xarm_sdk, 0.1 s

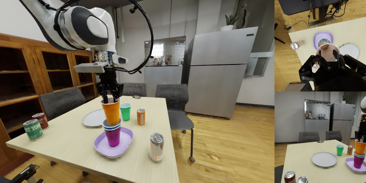R 442 -82 231, 0 0 -100, 19 98 0, 54. Camera 101 -292 388, 94 22 -27, 22 -97 -3
arm.set_servo_cartesian([441.9, -82.1, 231.1, 179.8, 0.1, 168.9])
arm.set_gripper_position(528)

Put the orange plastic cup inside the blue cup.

arm.set_servo_cartesian([446.1, -82.9, 188.4, 179.7, -0.2, 169.0])
arm.set_gripper_position(525)
